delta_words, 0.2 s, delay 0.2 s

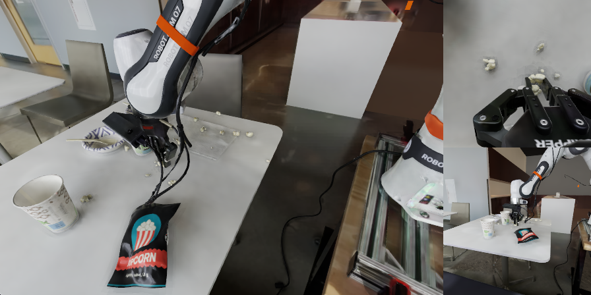R -184 425 483, 0 100 0, -74 0 68, 24. Camera 447, -2 62 79, 100 3 0

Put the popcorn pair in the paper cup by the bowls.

R right 7 up 10 near 1 tipright 1 close 1
